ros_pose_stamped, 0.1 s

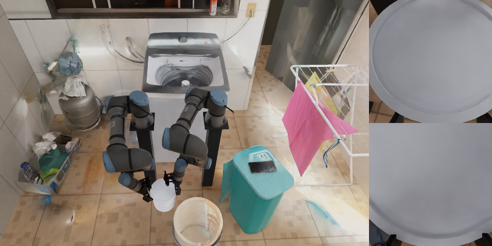R -296 35 429, -2 12 -99, 98 18 0, 88. L -329 204 426, 9 -50 -86, -98 -18 0, 88. Camera -1206 22 2107, 68 -3 -73, -3 -100 1
right_pose: {position: {x: -0.2958, y: 0.0350, z: 0.4292}, orientation: {x: -0.637, y: -0.768, z: -0.040, w: 0.046}}
right_gripper: {position: 0.0876}
left_pose: {position: {x: -0.3289, y: 0.2035, z: 0.4261}, orientation: {x: 0.740, y: -0.619, z: 0.202, w: 0.168}}
left_gripper: {position: 0.0876}

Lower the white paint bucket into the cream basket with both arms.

right_pose: {position: {x: -0.3077, y: 0.0444, z: 0.5014}, orientation: {x: -0.638, y: -0.767, z: -0.042, w: 0.052}}
left_pose: {position: {x: -0.3385, y: 0.2079, z: 0.4992}, orientation: {x: 0.740, y: -0.617, z: 0.205, w: 0.172}}
left_gripper: {position: 0.0874}
